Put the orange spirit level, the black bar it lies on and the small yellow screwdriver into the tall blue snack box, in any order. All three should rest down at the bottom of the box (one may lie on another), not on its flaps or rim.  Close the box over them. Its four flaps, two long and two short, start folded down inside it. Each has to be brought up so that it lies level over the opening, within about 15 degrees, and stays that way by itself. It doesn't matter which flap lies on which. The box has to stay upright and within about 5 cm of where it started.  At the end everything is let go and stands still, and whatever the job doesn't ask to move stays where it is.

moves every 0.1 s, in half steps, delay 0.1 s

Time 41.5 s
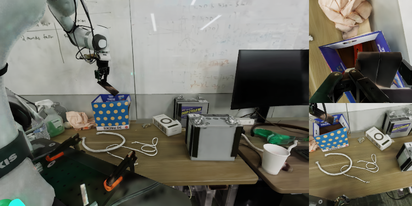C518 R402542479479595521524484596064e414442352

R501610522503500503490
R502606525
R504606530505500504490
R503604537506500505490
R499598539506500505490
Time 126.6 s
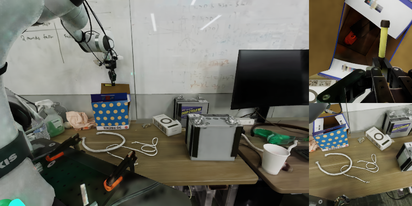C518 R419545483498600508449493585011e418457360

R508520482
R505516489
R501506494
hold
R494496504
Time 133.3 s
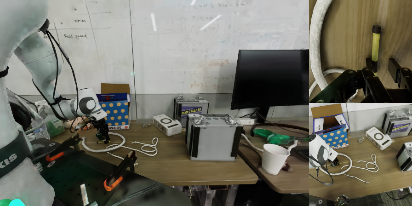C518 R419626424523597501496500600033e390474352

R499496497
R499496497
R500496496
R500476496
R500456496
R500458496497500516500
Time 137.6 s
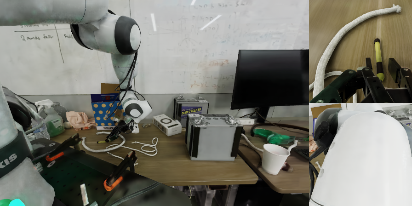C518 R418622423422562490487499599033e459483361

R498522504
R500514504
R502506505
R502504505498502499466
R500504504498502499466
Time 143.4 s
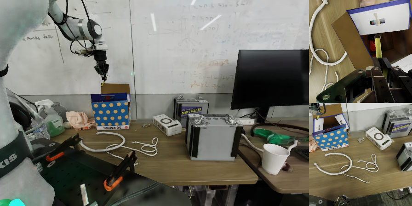C518 R414532465501600508519492598012e411432344

R542510577497498507490
R538508562496496509490
R535530558499496511490
R531548556502496510490
R528560555504496511490
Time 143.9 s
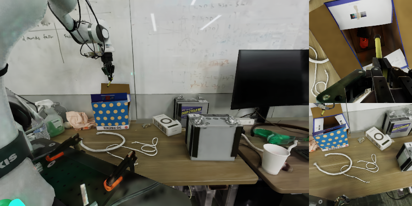C518 R420536477502600509519491598012e414443353

R522548543504496511490
R517548534506496511490
R512542526508498510490
R508536517510498511490
R508532510508498510490
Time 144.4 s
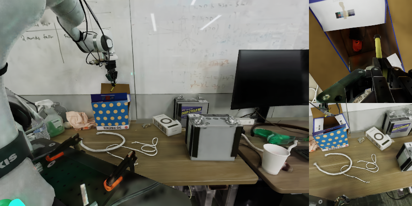C518 R421547483501599513519487597011e415452358

R509526504506498511490
R513520500504498511490
R514516498504498511490
R515512496504498511490
R515512496504498511490
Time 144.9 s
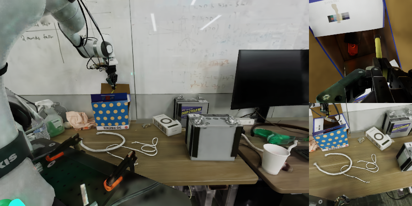C518 R420552485501599516519484597011e415455359

R514514493503498512490
R515510492501498512490
R518504491502498510490
R518498491502498510490
R516494490500498509490
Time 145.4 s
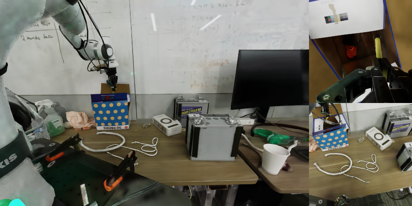C518 R420555486500598518518483597011e415456359

R515494487499498511490
R515494487499498511490
R515494487500498509490
R510490487499500506490
R501488487
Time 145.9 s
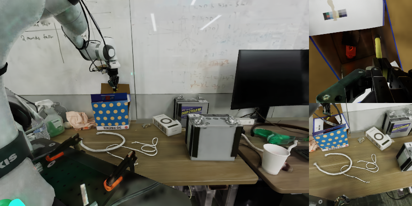C518 R423555485496598518518483597011e416455359

R493490490
R492494494
R497500497
R501504498
R503504499
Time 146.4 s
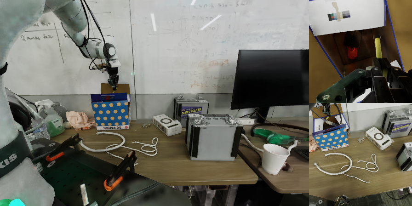C518 R421553484494598517519484597011e417453358

R504504502
R503502503
R505500504
R505500504
R505500504
R503502503
R503502503
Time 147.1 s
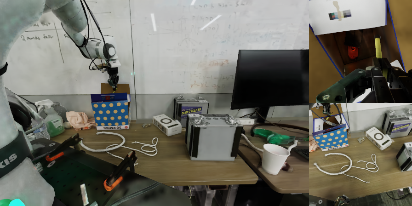C518 R422553484495598517519484597011e417453358

R501502503
R501504503
R497534505
R495564506
R494566508
R489582510
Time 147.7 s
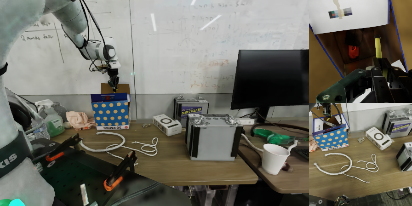C518 R422559483496599517518484597011e416455359

R484586515
R483568517
R482574516
R481580513
R483566512502502505490
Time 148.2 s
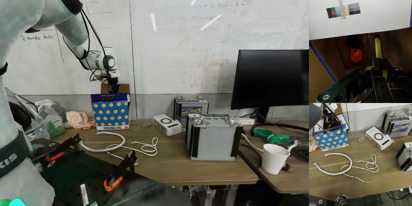C518 R420572482498599516517484597011e415463361

R482574511502502505490
R482580511502504505490
R484566515504504506490
R487566514504504506490
R490562513504504506490
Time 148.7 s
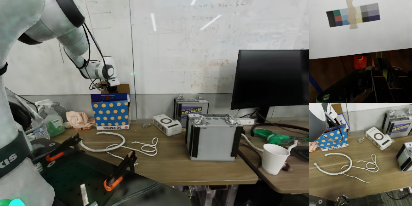C518 R418585481498599517516484597011e415471362

R492546512501504507490
R496548509501504507490
R496548509501506507490
R496546509501506507490
R495534511501506507490
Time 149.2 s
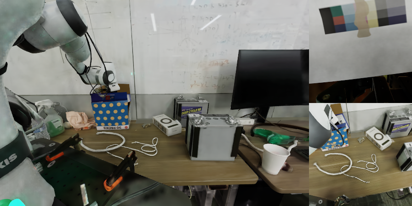C518 R418593481498599516516484597011e415477363

R493528515501504507490
R491526514501504507490
R492526512501504507490
R493526510501506507490
R493524510501506507490
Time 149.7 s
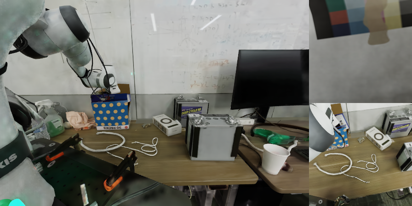C518 R418598481498599516516484597011e416481363

R493524510502506505490
R493520510502504505490
R495516511501504507490
R496510509501504507490
R496508509501506507490
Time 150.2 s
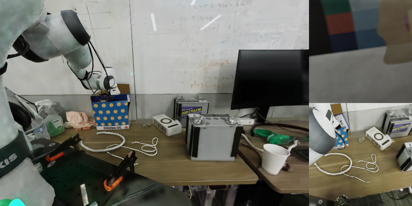C518 R418600481498599517516484597011e416484363

R496506509501506507490
R496506509501506507490
R496504509502504505490
R497504505
R498502504
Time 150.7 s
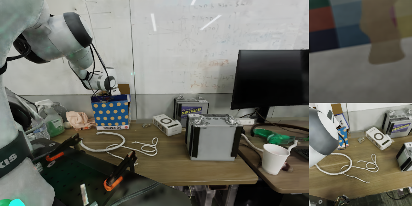C518 R418601482496598517518484597011e418485363

R497500503
hold
hold
hold
hold
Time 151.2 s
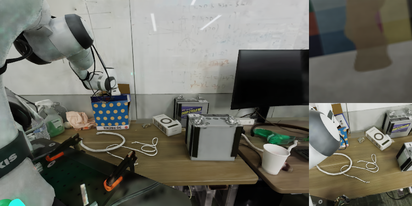C518 R417601482495598518519484597011e418486363

hold
R501500498500500500514
R501500498500500500508
R501500498500500500508
hold
hold
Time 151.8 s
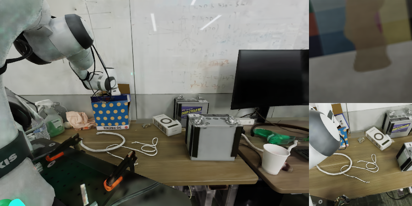C518 R417601482495598518519484597019e418485363

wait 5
R503466499496500498500
R501430503
R503388503492500498494
R504358500487500499494
R505338485484500497482
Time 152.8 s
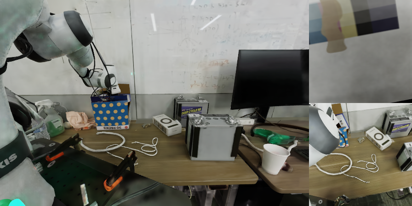C518 R417591485495598518519483597013e418480363

R509330471484500497487
R509330458486500496489
R507334446486500496500
R506342426491486491500
R503350409494472489500
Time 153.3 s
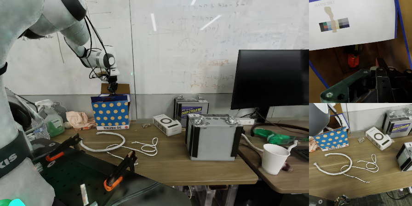C518 R418561486495599516518485597000e416461360

R507384386499462488500
R511414373500460491500
R519444370502462492500
R524466363503462493500
R524478363503462493500
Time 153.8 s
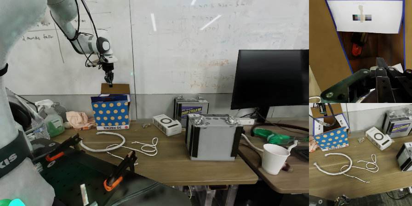C518 R419546472497598519497481598000e413438350

R520482362505462494500
R518490363506462492500
R512496365508460493500
R511502368508460493500
R508516378508460493500
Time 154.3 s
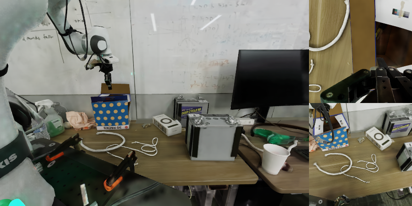C518 R423548453497597523476477594000e415424340

R508526387510460493500
R507532400510462493500
R506548421509460495500
R505560441508458493500
R504552462507464494500e523508517
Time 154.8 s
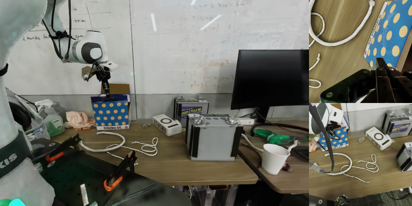C518 R424558436497596527455474585000e419420336

R502552486508460493500
R499552506510456489500
R495536531509450486500
R494522550505450485500
R489492570505448485500
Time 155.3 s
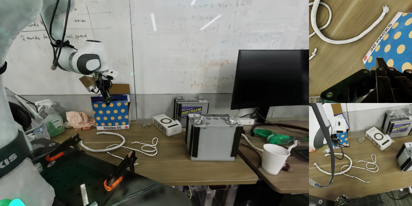C518 R425567434496595530433475570000e422422340

R487470584505448485500
R487450589499446484500
R489440590492446483500
R490436597489446482500
R488436602488446483500
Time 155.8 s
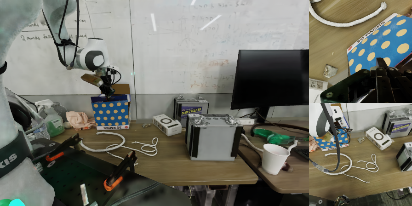C518 R422559447495596529414482547000e422425342

R486456606488446483500
R488476611487446481500
R495496586490460484500
R500524586490460484500
R502544585489456486500
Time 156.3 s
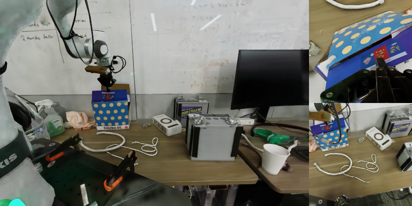C518 R418552462495597522403490522000e421431346

R504562586488464488500
R502576585489476490500
R504582572490486493500
R503584561492490494500
R506562545494492495500
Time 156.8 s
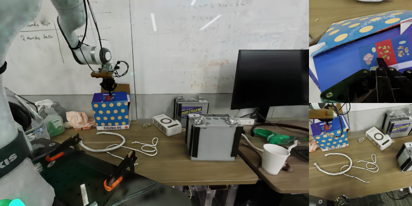C518 R417564471496599515401495510000e421444355

R506538534495494496500
R508484526500494496500
R507436523502494496500
R506388525507496499500
R507354523512496499500
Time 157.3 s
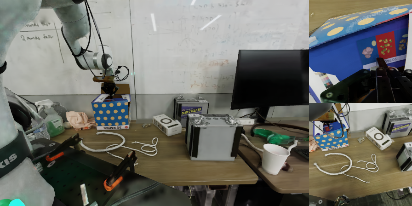C518 R416565477496598518401495509000e421450358

R511380510507496499500
R514420493
R516464481495496496500
R516490479494496495500
R516498481494496493500
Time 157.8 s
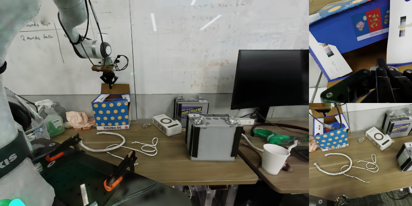C518 R416551480495597522401493509000e422443355

R513494486495496496500
R509488491
R504486495
R501488498
R500494500
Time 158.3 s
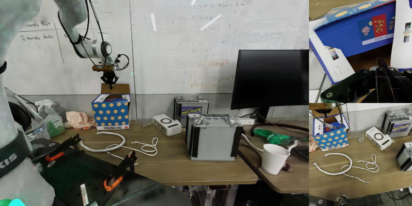C518 R417550478497598520400495507000e422442354

hold
R499506502
R499506502
R498504504
R498502504
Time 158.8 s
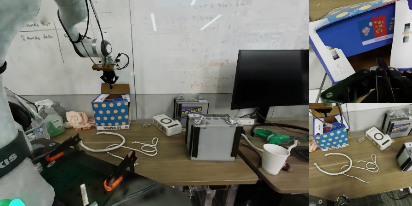C518 R417550478497598520400495507000e422441354

R497502505
R497502505
R497502505
R497502505
R464476525511500501500
R431448545521500503500
R411436558525500503500
R407432558524502505500
R415436555522504504500
R445454543516504503500
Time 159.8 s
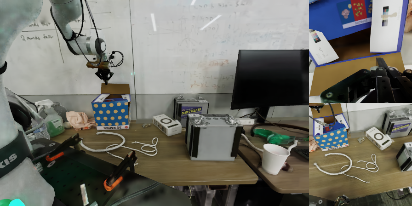C518 R404541485494595531400492504000e418442354

R455474554514506502500
R459488569513506501500
R452498588514506502500
R459506578511506501500
R468524573508506502500
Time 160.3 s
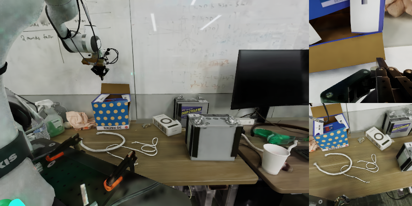C518 R396536494492592538401490503000e416446355

R477536569506506501500
R487544556506506501500
R494552546504506500500
R498554532
R499552526
